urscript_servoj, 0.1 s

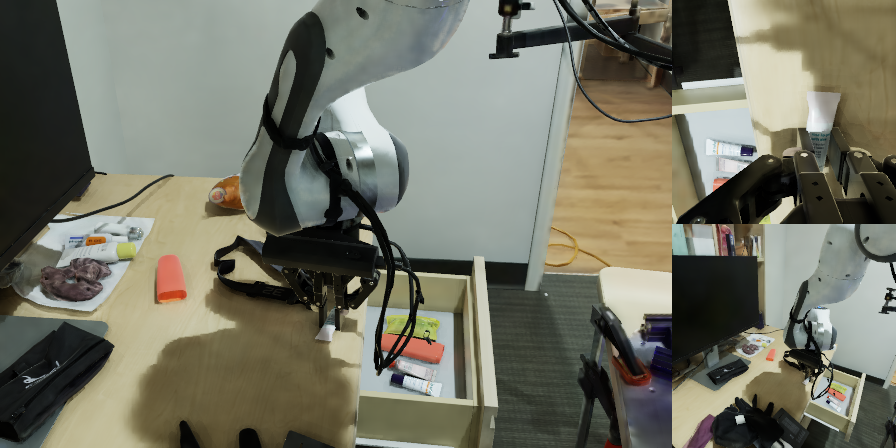R joints 12 44 -28 -123 51 156 35, 489 -196 13, 0 0 -100, 100 -2 0, 17. Camera 315 563 631, 18 -84 -51, -98 -21 0
servoj([0.2049, 0.7697, -0.4804, -2.1427, 0.8942, 2.7248, 0.6100])
rq_move(205)

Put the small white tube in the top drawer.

servoj([0.2344, 0.7374, -0.5130, -2.1669, 0.8632, 2.6999, 0.6369])
rq_move(255)
